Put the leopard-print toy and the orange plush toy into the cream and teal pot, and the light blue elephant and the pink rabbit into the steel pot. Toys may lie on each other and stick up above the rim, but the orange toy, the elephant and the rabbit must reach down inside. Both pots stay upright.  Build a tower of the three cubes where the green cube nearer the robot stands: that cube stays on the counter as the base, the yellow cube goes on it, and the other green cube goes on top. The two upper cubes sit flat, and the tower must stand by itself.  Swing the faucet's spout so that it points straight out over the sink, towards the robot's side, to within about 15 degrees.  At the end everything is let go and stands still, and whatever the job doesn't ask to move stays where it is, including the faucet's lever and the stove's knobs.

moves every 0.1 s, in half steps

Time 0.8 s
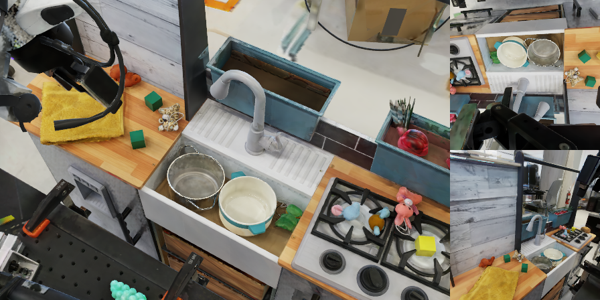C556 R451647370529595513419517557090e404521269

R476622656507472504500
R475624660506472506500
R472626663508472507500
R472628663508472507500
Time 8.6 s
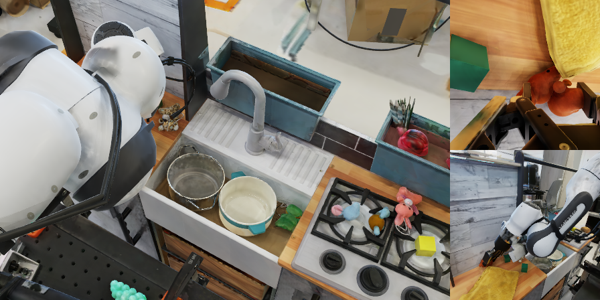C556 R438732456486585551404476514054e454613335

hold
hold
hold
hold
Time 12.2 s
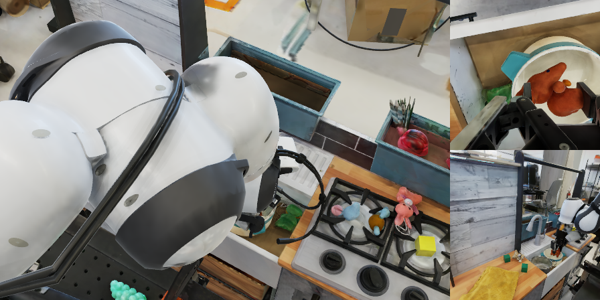C556 R510743377505600504423501564054e478588311

R497578541506490500490
R496560539506490500490
R496546537506490500490
R496532537504490499490
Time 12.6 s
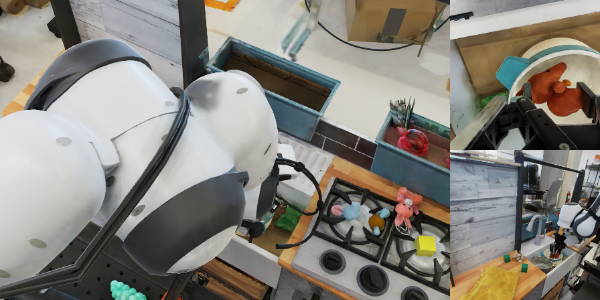C556 R510749377504600505423500564053e479594312

R496526537504490499490
R495522534504490499490
R491524533504490499490
R493522529504492499490
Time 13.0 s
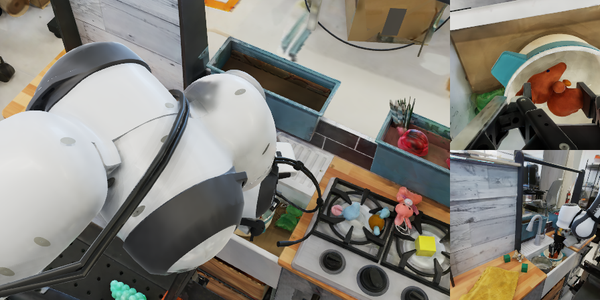C556 R509750379505600506421500562053e478595313

R494516523504496499490
R501508515
R506500506
R506496502
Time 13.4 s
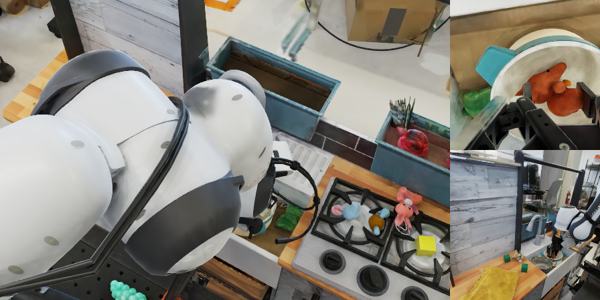C556 R509753382505600507421499561053e478599314

R503494499
R499494496
R497496495
R497496495
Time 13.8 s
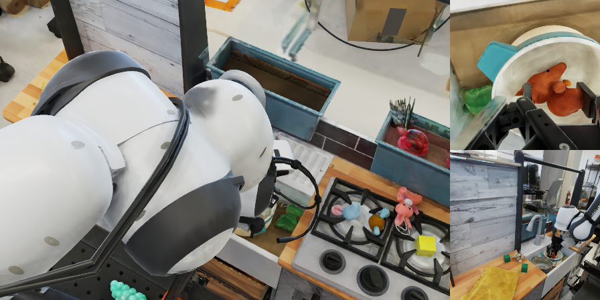C556 R510752382505600507420500560053e478599314

R497496495
R497496495
R495496496
R495498496
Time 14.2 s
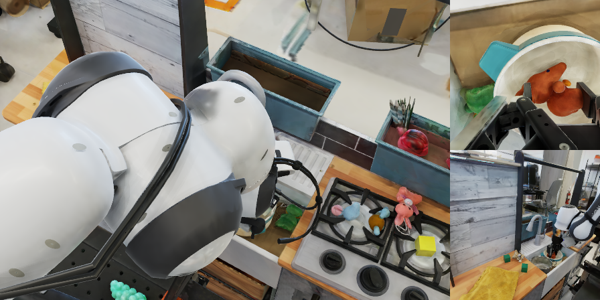C556 R510752382505600508420499561053e478599313

R495498496
R495498496
R497496497
R499496497
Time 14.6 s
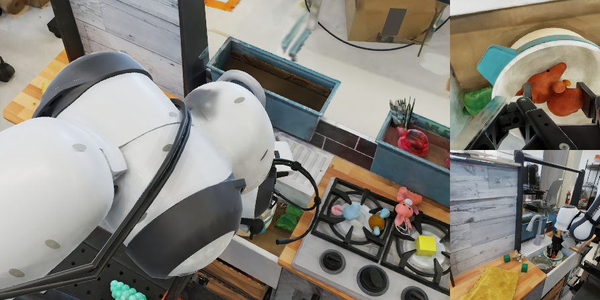C556 R509753382505600508420499561053e478599313

R501494498
R503494499
R503494499
R501496498
hold
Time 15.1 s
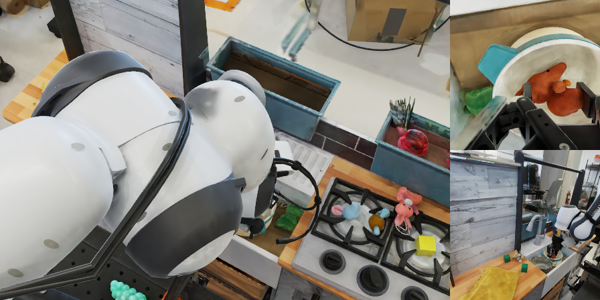C556 R509752382505600508421499561053e478598313

hold
hold
hold
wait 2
R502500501500500500524
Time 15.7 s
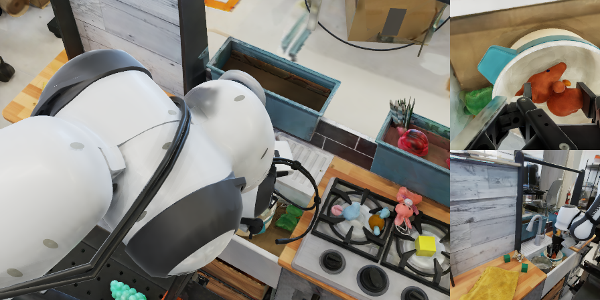C556 R509752382505600508421499561053e478598313

R502500501500500500524
R502500501500500500524
R502500501500500500516
R502500501500500500507
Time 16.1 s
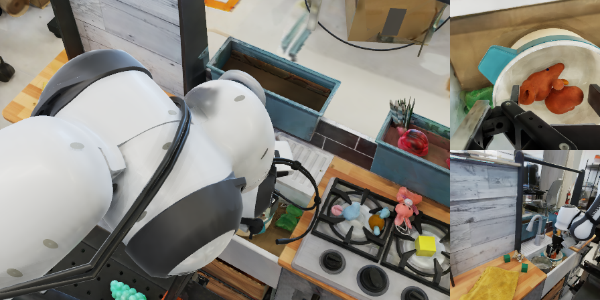C556 R509752382505600508421499561076e478597313

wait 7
R499476497
R496450494
R494404494500506500500
R492366493499512502500
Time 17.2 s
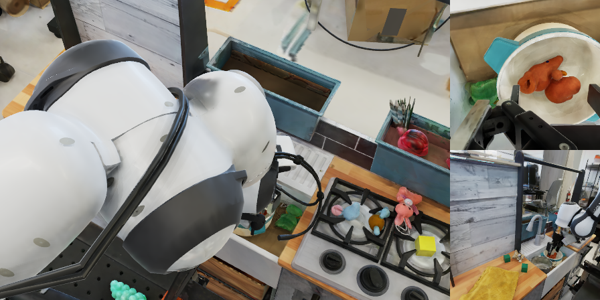C556 R510746382506599509421499562076e478592312

R502336486497542503500
R513320475494568504500
R542328457494588506486
R564342447494596506486
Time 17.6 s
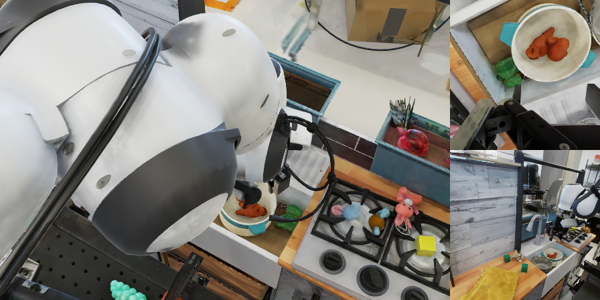C556 R517721382508599507445499584068e476574308

R592376438495600509490
R612406434497602509500
R628440437497602509500e504486482
R643462444499602508500e512518496
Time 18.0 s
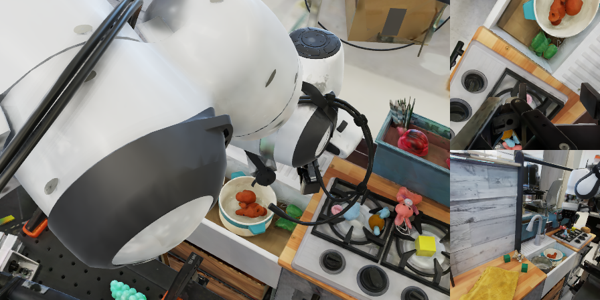C556 R536705371508600501494499600062e475564302

R640486460498594506500
R631504472500588506500
R595532491501570504500
R566558505501554504500
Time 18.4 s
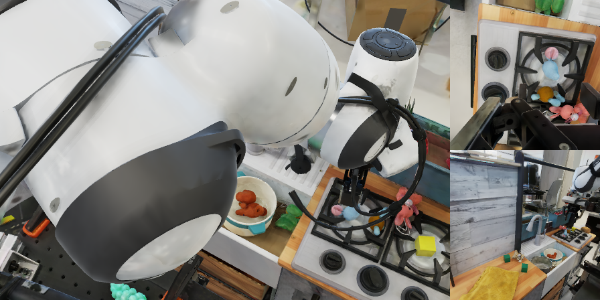C556 R554702362507600498535499594062e477567302

R535558516501534504500
R516548522501520504500
R506532525501510504500
R503520522499506504500
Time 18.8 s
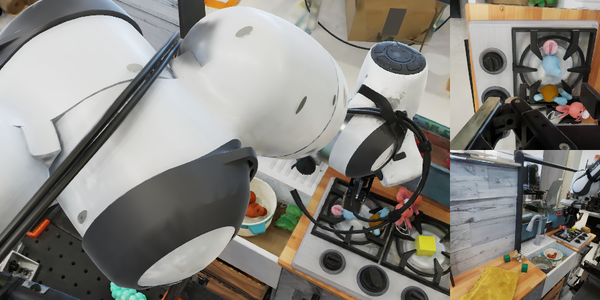C556 R557707362506600498544499590062e479573303

R502514520
R501512517
R501512515
R503512511
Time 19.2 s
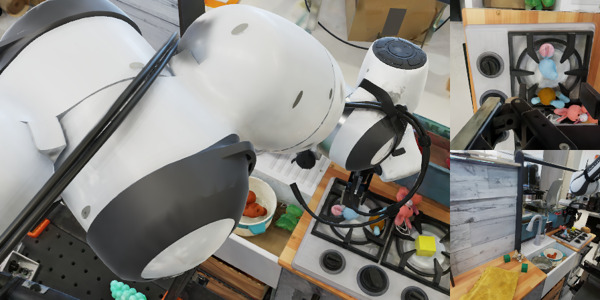C556 R557708365505600497546500589062e479575305

R503508505
R503504499
hold
R501496496
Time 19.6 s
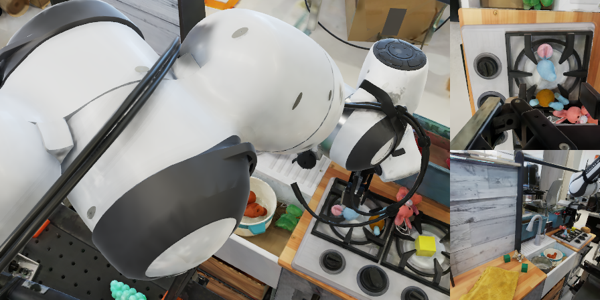C556 R558709365505600497546501589062e479576305

R499496497
R496496499
R496496499
R496496499
R496498499
R496498499
R496498499
R496498499
R496498499
R496498499
R496498499
R496498499
R496498499
R501522498502496501500
R504546499502494501500
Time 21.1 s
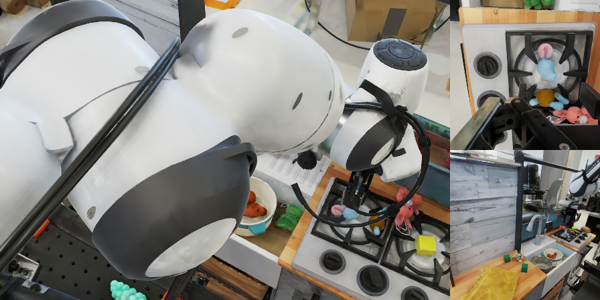C556 R558709365505600497545501589062e479577305

R508566501
R513578504
R520578509503496497500
R527570515504496495500
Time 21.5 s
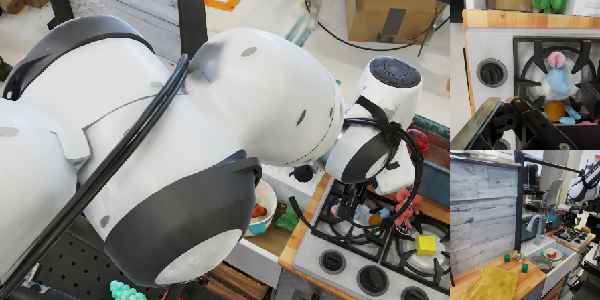C556 R556717363502600496544503590062e480581306

R529560516504498495500
R531550514504498493500
R531542514504498493500
R529538514504498493500
